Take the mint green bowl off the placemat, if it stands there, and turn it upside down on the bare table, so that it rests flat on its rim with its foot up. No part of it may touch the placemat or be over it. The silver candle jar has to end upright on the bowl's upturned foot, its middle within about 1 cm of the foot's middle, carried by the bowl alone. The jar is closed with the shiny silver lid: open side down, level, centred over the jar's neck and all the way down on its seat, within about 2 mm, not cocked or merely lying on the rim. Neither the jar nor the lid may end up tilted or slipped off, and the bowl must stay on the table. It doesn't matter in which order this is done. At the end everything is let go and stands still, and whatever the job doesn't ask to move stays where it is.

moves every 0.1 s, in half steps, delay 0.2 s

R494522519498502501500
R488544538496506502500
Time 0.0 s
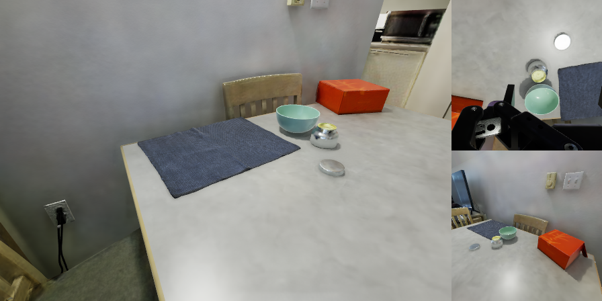C530 R607476365489598515408496462088e679414254

R482564557495508503500
R486556550496508502500
R486558555496510505492
R483558558496512505492
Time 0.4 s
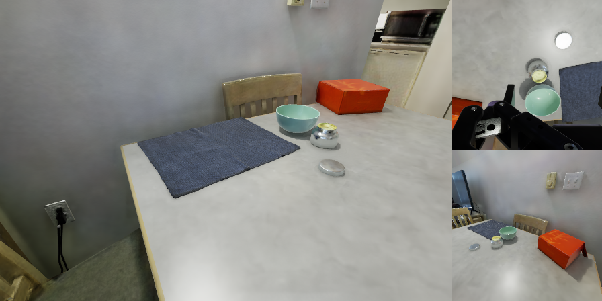C530 R606480368489598514407495463088e678413256

R482560566496512505493
R486546550496510505500
R481548555494510505495
R479548560495512507495
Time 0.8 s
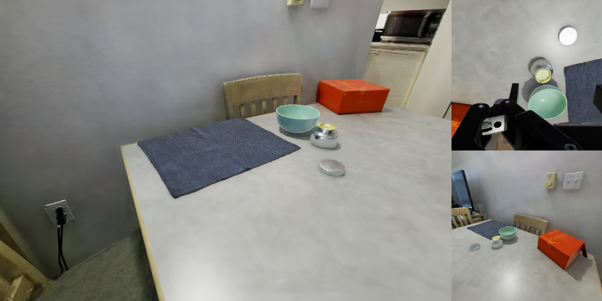C530 R604491376490599512406494466080e673412265

R475554569495514507500
R479542556497510506500
R479546558494510505500
R476550562494512505500
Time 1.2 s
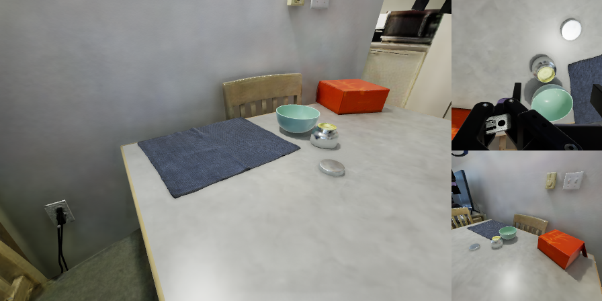C530 R602500383489599511405492470075e669411273

R474556572495514507500
R479542558497510506500
R478548561494510505492
R477550564494512505492
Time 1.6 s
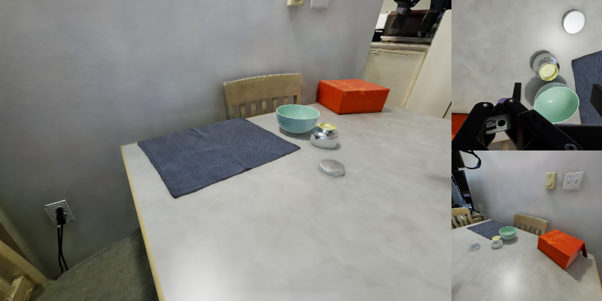C530 R600508390488599509404491474075e664412282

R474558572495514507494
R479544560497510506500
R479550563496510505496
R478552566494512505500
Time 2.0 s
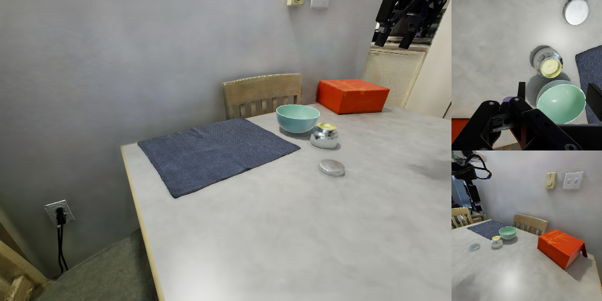C530 R598515396487599508403489478067e660414290

R475558574495512507500
R478544561497510506500
R477550564496510505496
R476552567496512505495
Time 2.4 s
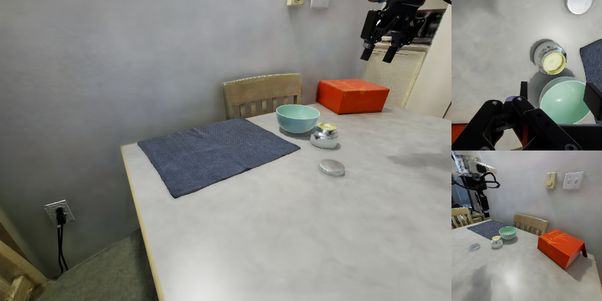C530 R596525404486599506402487482063e656418300

R473560575495514507500
R479546563497512506500
R480552565497510506500
R477554568496512505500
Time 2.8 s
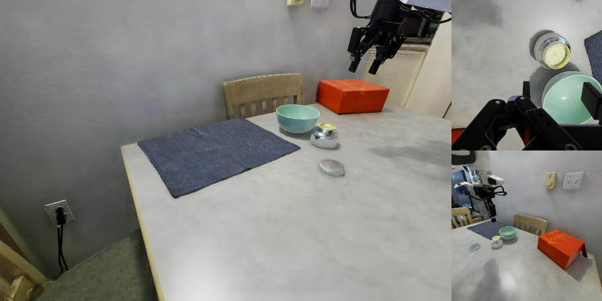C530 R593533411485599504402486486058e652423309

R473560575495512507500
R478546561497510506500
R478552566497512506492
R477554568496512505492
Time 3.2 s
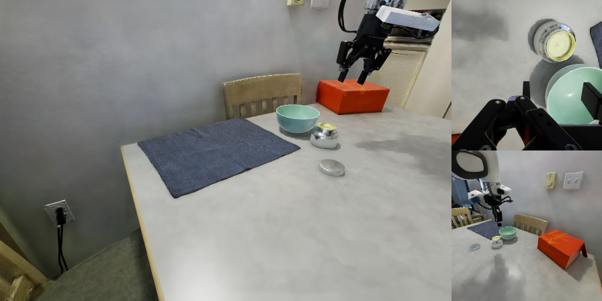C530 R591541418484599503402484490058e649429317

R474556572496512505494
R477548564496510505500
R480544558496510505496
R482538552496510505500
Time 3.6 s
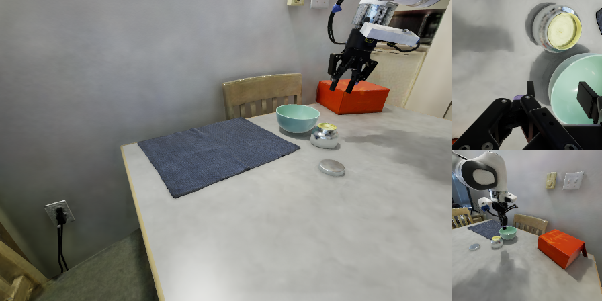C530 R589549425483599502402483494050e646436325

R484530547496508505500
R485526540496508505500
R488520533496508505500
R490516528493506504500
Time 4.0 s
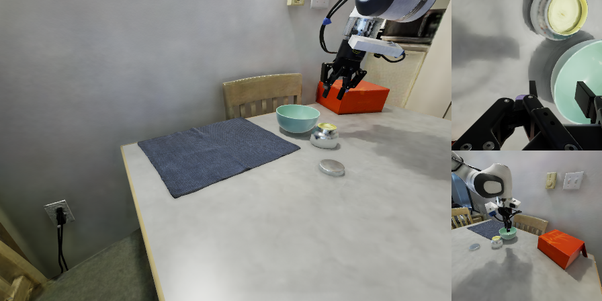C530 R587555431482598502402482497046e644442330

R491512523493506504500
R491510523495506503500
R492510520495506503500
R491510518495506503500
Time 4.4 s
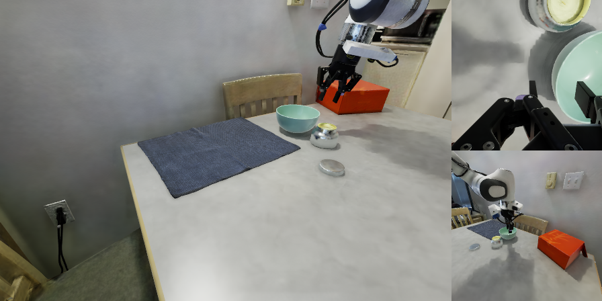C530 R586559435481598502402481499046e643447333

R494506514495504503500
R495502512495504503500
R497498508495504503500
R498496505495504503500
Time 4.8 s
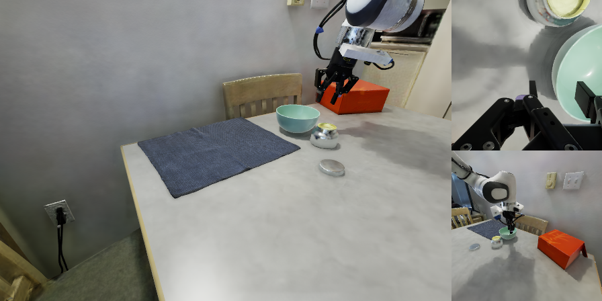C530 R585561437481598502402481500046e642450335

R497496504495504503500
R497496504495504503500
R497496504
hold
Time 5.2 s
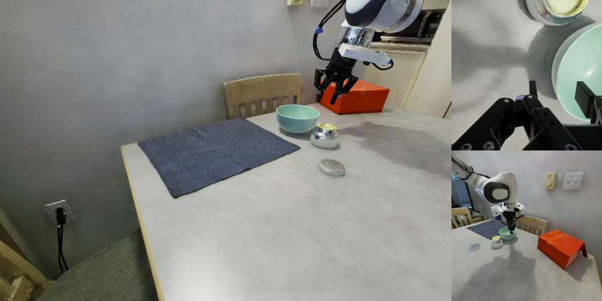C530 R585561437481598501402481500046e642450335

hold
hold
hold
hold
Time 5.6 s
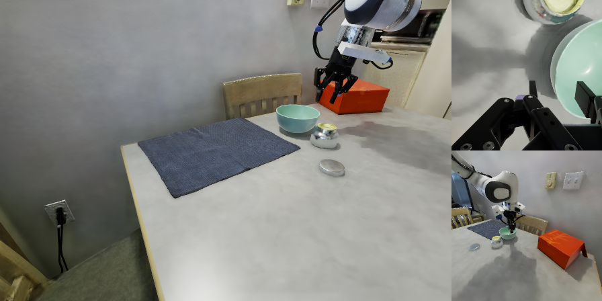C530 R585561438480598500402480502046e642451336

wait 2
R492528497
R487550498
R484556499
R481560503
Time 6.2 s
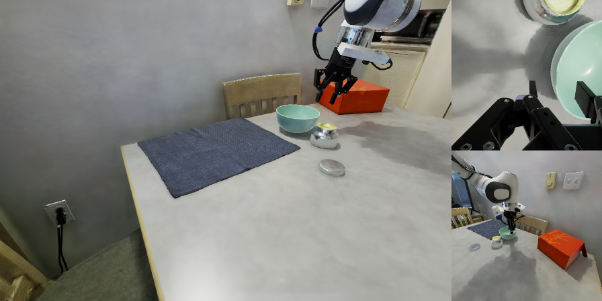C530 R585562437480598499402480502046e642452336

R480554508
R478546509507500501500
R479538511507500501500
R480530510505500502500
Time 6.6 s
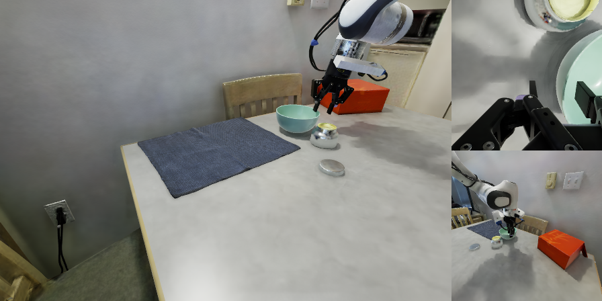C530 R584570436480598497402480502046e641456338

R485522510
R488518511
R488518511
R487520509505500502500
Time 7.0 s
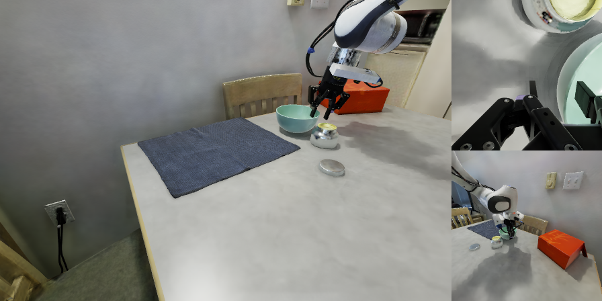C530 R582575436480598498402480502046e639459339

R487522509505500502500
R489518508507500501500
R489512510507500501500
R491506509
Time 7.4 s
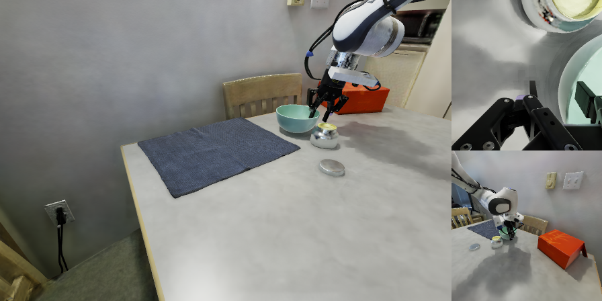C530 R582577436480598497402480502046e639461340

R491502509
R493500508
R493500508
R494502505
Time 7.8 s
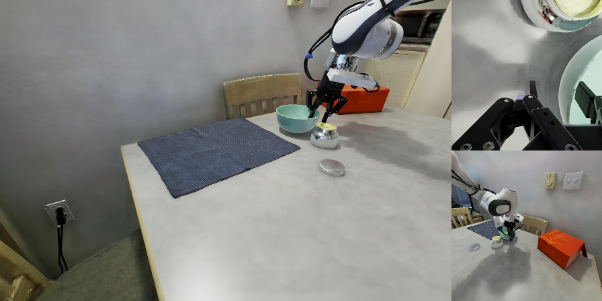C530 R581578437480598498402480502046e639462340

R496502502
hold
hold
R506500499
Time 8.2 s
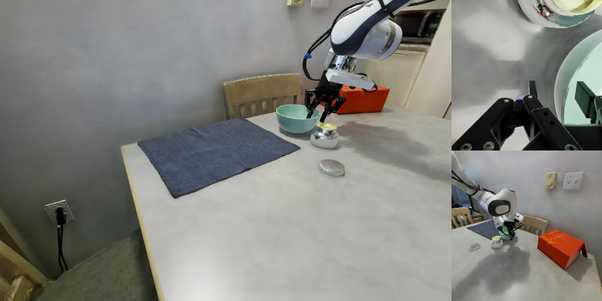C530 R580578437480598500402480502046e638462340

R506500499
R505500497
R504500498
R503500496
hold
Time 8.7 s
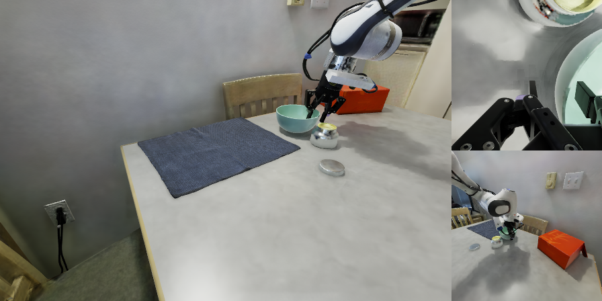C530 R580579438480598501402480502046e638462340

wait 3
R502498499500500500460
R502498499500500500460
R502496499500500500460
R500496500500500500468
R499496498500500500477
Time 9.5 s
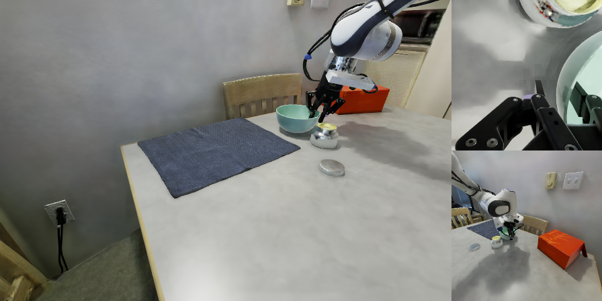C530 R580579437480598501402480502028e638462340

R499496498500500500488
R501500497497500499494
R504504495497500499494
R504504498497500499494
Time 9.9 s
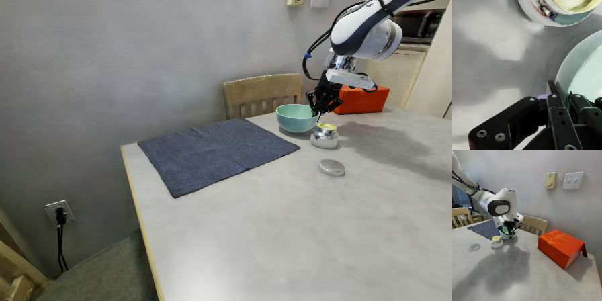C530 R580578438480598501402480502006e638461340

R504504498
R504504498
R504502498
R504502498
R504454498
R504406498
R509362495502498495494
R511328494504498491494
R534342478509494475494
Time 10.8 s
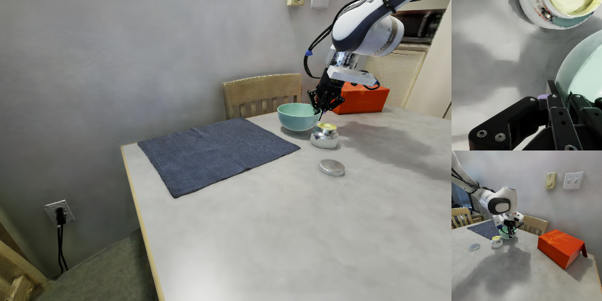C530 R581574437481598499402481502006e639459339

R555368462512492462494
R571402450514490454494
R577424444516490449494
R579438443516488449494
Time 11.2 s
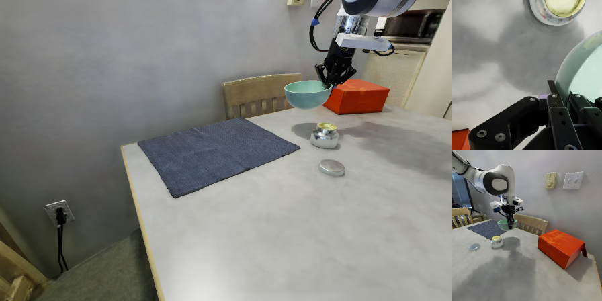C530 R587553436493600502400493499006e639448332

R578442446516488449494
R574448448516488449494
R572452451516486449494
R565460452517486451494
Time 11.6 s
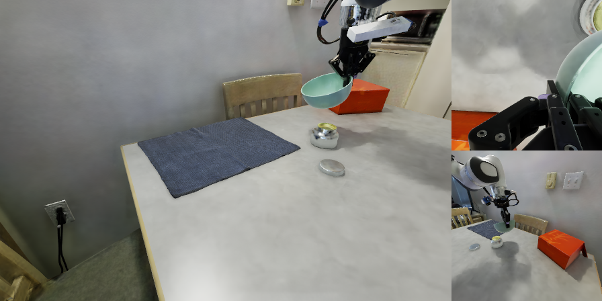C530 R599545429520598509402521495006e637439323

R562466454517486451494
R558472456517486451494
R557476459515484451494
R554478461515484451494
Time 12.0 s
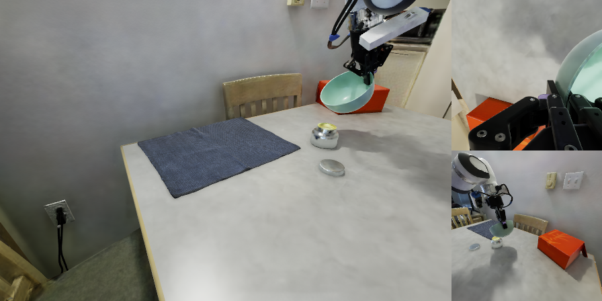C530 R610541424543589516411544493006e635435316

R555480462515484451494
R552480462515484451494
R550482463515482451494
R549482463515482451494
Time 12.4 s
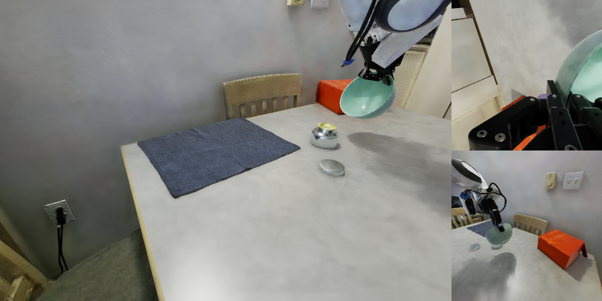C530 R621539418564573524426567493006e632433311

R547482464515482451494
R548484466514482450494
R546488467514482450494
R542496472514482450494
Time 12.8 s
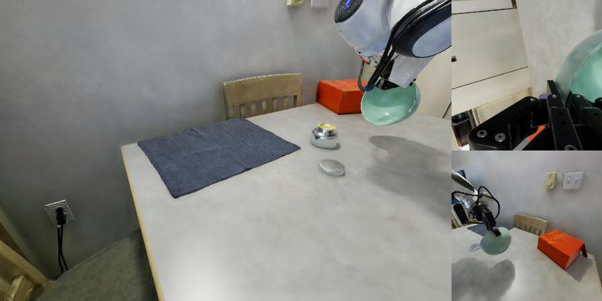C530 R632538412580551532448585495006e629433308

R539504475513482448494
R533516481513482448494
R527526483513482448494
R519546488513482446494
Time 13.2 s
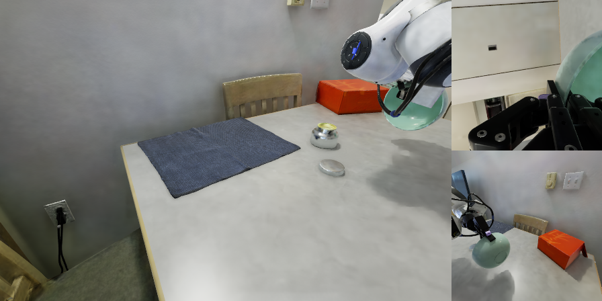C530 R643536405589523540475597499006e624435305

R512558494513482448494
R499552503509484461494
R489554508508486471494
R480548513503490480494
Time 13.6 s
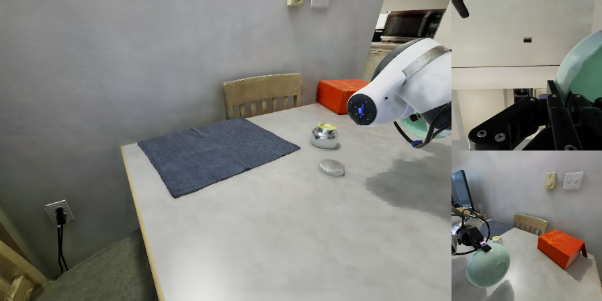C530 R650541401589498546501600504006e615444306

R474544516504492487494
R474540516502492490494
R473540514501494493494
R474538511500494496494
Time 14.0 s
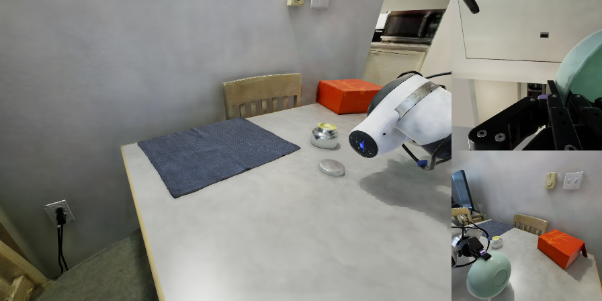C530 R651547401587486548511599508006e608454308

R473536509
R471536506
R473536505
R474536502
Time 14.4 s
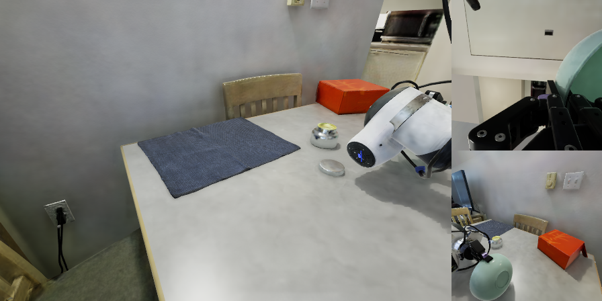C530 R651551401585483549514599509006e606459308

R477536503
R477536503496498505494
R479534502497498506494
R479534502495498507494
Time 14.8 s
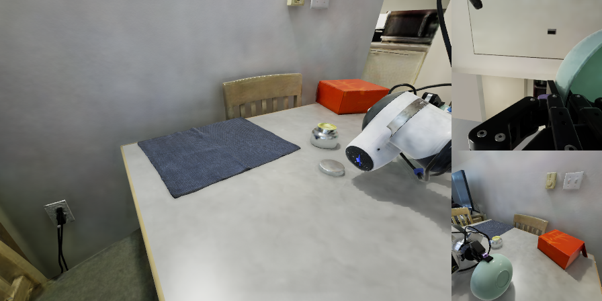C530 R650551402585481549516598510006e605461309

R479534502495498507494
R479534502495498507494
R481534503495498507494
R486534503494500505494
R490534503494500505494
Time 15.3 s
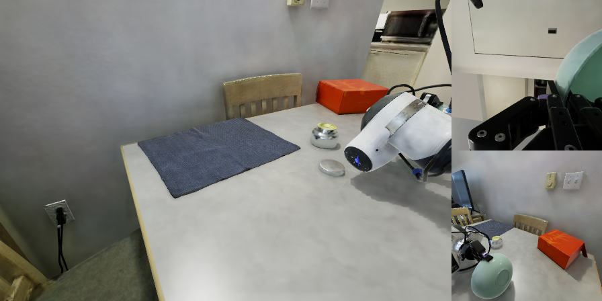C530 R649551402585481550516598510006e605461309

R495534503494500505494
R496534502493500508494
R496534502493500508494
R496534502493500508494
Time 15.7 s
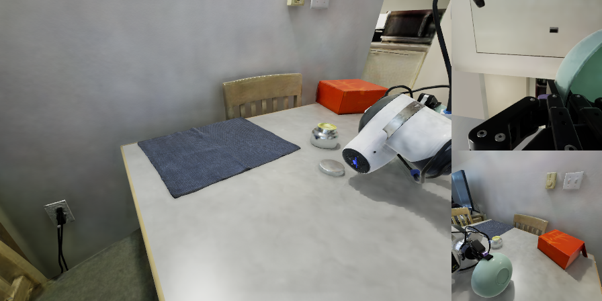C530 R648551402584480550517598511006e605462309

R496534502493500508494
R497534504493500508494
R496534502493500508494
R497534504493500508494
R497534504493500508494
R497534504493500508494
R477530490492500511514
R455526478489500514500
R441536470487500518509
R444530466488502515500
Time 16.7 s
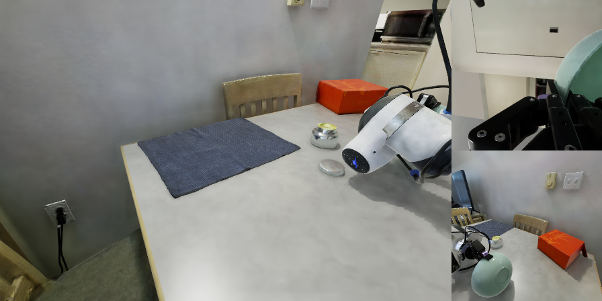C530 R647552401584481550516598510011e604462308

R459526469484504517504
R466528473482504521505
R467540472476504528517
R473528474478504527511
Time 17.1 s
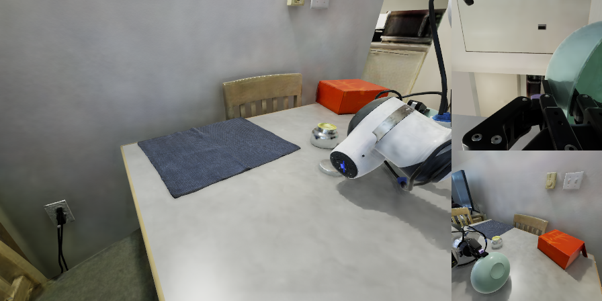C530 R639556398585487552510599509018e604462307

R479536477475502534524
R484536479473502534521
R501518484475504529525
R512510485475504526516
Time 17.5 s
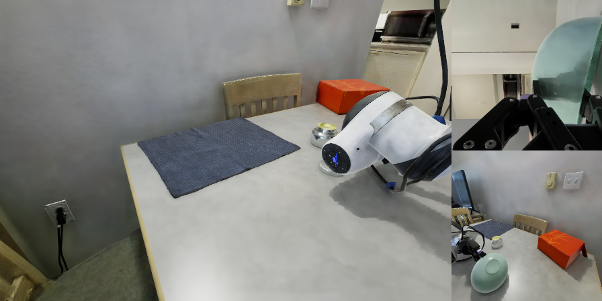C530 R631566394585506552494600499043e605459307

R519514488477504525527
R523516488479502524520
R528514488480502522522
R528512488481502519513
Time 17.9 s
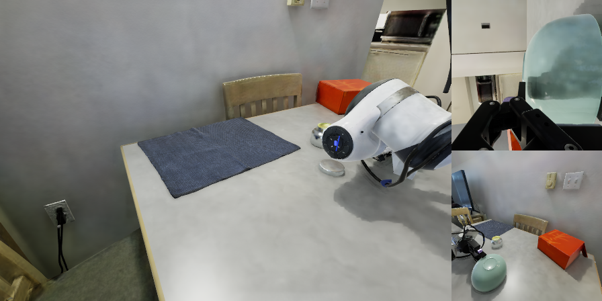C530 R629571394583521551481598491066e608455308

R518504482481502516511
R500512473482500518500
R486510464483498515500
R479508459483498515500
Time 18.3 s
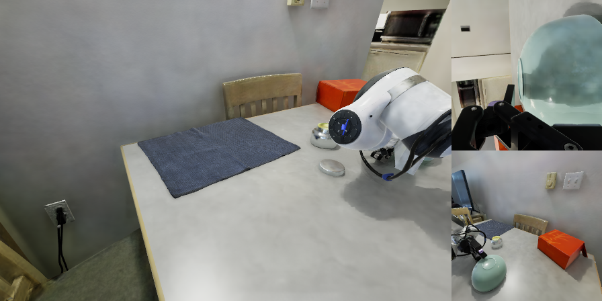C530 R630574395581532548471595486088e612451310

R477504456484498513500
R500500500500500500500
R500500500
R509498504
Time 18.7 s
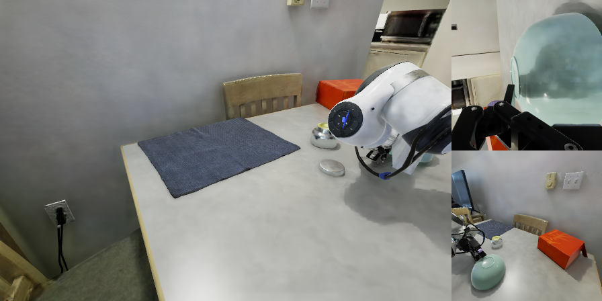C530 R625576393578540548464592483088e614449310

R511498503
R512498501
R513498500
R513498500
